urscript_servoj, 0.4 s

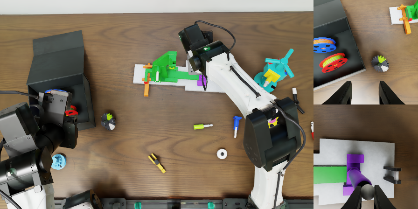R joints 25 121 97 -49 23 20, 462 -116 120, 43 -25 -87, -4 -97 26, 13. L joints 19 50 58 -61 19 24, 234 277 260, 65 -10 -75, -16 -99 -1, 27. Camera 42 40 915, 33 2 -94, 0 -100 -2
servoj([0.4343, 2.1044, 1.6963, -0.8488, 0.4081, 0.3525]) # right
rq_move(219) # right
servoj([0.3368, 0.8804, 1.0196, -1.0599, 0.3358, 0.4198]) # left
rq_move(181) # left

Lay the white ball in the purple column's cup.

servoj([0.4334, 2.1020, 1.7009, -0.8500, 0.4004, 0.3544]) # right
rq_move(182) # right
servoj([0.3349, 0.8788, 1.0282, -1.0697, 0.3335, 0.4160]) # left
rq_move(180) # left
